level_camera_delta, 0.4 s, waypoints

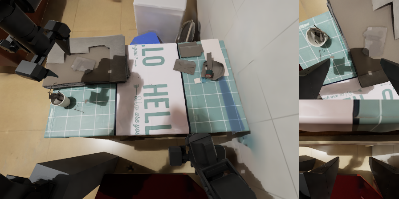R 156 554 -13, -2 93 36, 100 1 3, 50. L -296 381 254, 0 100 0, 27 0 96, 86. Camera 519, 0 95 32, 100 0 0

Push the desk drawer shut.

R541420481501500500536 L500500500500500500500
